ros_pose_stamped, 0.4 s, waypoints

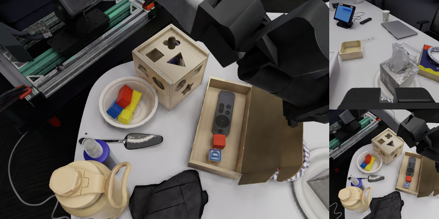R 656 73 228, 79 47 -39, 52 -86 2, 0. Camera 563 -229 582, -30 34 -89, 75 67 0
pose: {position: {x: 0.6561, y: 0.0725, z: 0.2277}, orientation: {x: -0.803, y: -0.228, z: -0.532, w: 0.141}}
gripper: {position: 0.0000}

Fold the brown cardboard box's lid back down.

pose: {position: {x: 0.6289, y: 0.0739, z: 0.1785}, orientation: {x: -0.850, y: -0.251, z: -0.441, w: 0.139}}
